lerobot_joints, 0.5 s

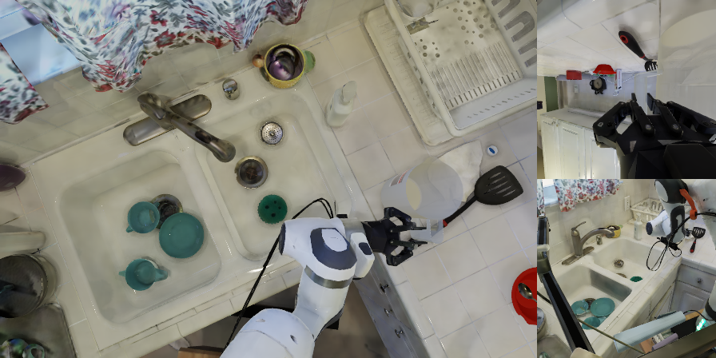R joints 47 34 -55 -128 -76 132 151, 540 -266 157, 13 -95 -27, 99 14 0, 28. Camera 529 94 1027, 11 2 -99, 13 -99 0
{"j1.pos": 46.6, "j2.pos": 34.3, "j3.pos": -54.8, "j4.pos": -127.9, "j5.pos": -76.2, "j6.pos": 131.8, "j7.pos": 150.6, "grip.pos": 32}

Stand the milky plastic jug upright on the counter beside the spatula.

{"j1.pos": 45.3, "j2.pos": 37.7, "j3.pos": -53.5, "j4.pos": -126.7, "j5.pos": -75.2, "j6.pos": 133.0, "j7.pos": 152.2, "grip.pos": 0}
